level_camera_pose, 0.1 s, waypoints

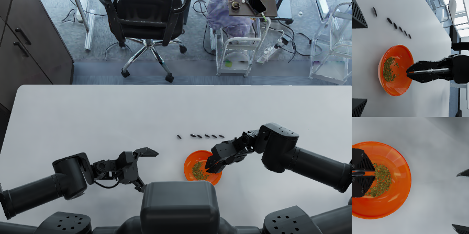R 135 1078 271, -45 87 -19, -36 2 93, 8. L -43 1058 263, 85 50 19, 21 0 -98, 108. Camera 1150, 0 91 41, 100 0 0
R534770318455587481464502593008 L489764316585550519521500402108

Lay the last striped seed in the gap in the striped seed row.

R544762321454588493486500599003 L489764316585550518521500402107
